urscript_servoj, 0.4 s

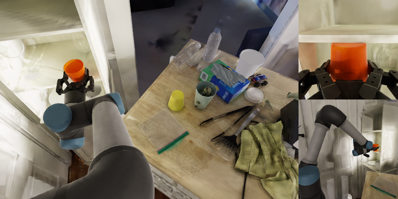R joints -177 -65 102 -45 -256 -2, 739 107 228, 97 -20 14, 21 98 0, 67. Camera 149 -4 793, 54 -17 -82, -32 -95 -1
servoj([-3.0944, -1.1420, 1.7737, -0.7778, -4.4597, -0.0335])
rq_move(54)

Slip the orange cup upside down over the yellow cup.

servoj([-3.0910, -1.1848, 1.8052, -0.7656, -4.4566, -0.0455])
rq_move(174)
